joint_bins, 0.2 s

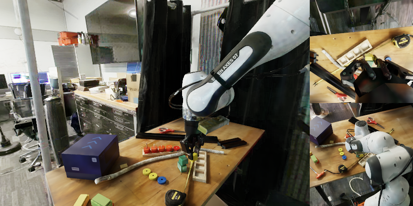R joints -5 -2 4 -142 -1 139 6, 461 -10 94, -4 -1 -100, 11 99 -2, 31. Camera 150 486 471, 71 -66 -25, -68 -73 -4

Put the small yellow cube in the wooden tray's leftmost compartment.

128 128 127 123 128 133 97 1
